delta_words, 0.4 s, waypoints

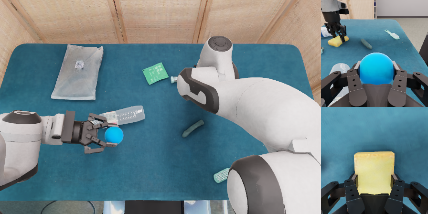R 175 829 392, -1 100 0, -43 0 -90, 53. L -159 710 165, 93 37 0, 1 0 -100, 51. Camera 847, 1 93 36, 100 -1 0

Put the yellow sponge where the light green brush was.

R left 8 up 64 near 19 ccw 3 close 40 L right 0 close 40
